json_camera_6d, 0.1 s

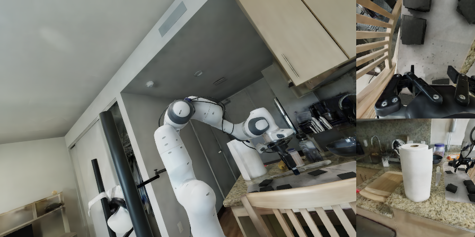R 566 259 710, 41 89 -21, 38 4 92, 75. Camera 346, -38 -90 22
{"arm": {"position": [0.566, 0.259, 0.710], "rotation": [-0.829, 0.457, 0.322, 0.383, 0.044, 0.923], "gripper": 0.075}}

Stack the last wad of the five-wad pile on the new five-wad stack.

{"arm": {"position": [0.622, 0.247, 0.719], "rotation": [-0.864, 0.424, 0.271, 0.337, 0.086, 0.938], "gripper": 0.074}}
